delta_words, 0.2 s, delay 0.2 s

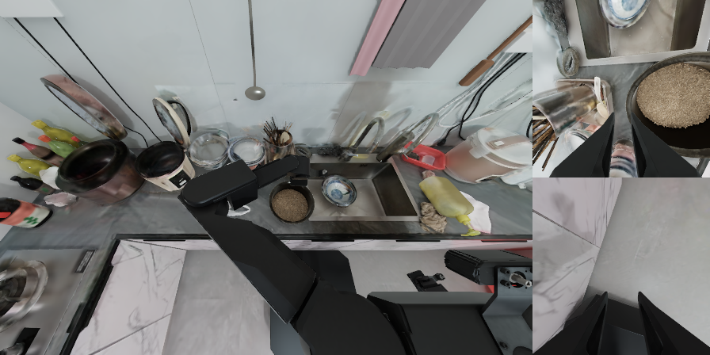R 867 1077 -81, 34 93 13, 34 0 -94, 43. L 133 580 335, 11 94 33, -6 34 -94, 23. Base. Camera 756, -1 87 50, 100 1 0

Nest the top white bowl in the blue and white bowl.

R right 0 tipaway 0 open 1 L left 54 up 13 near 2 ccw 4 open 5 B500500500
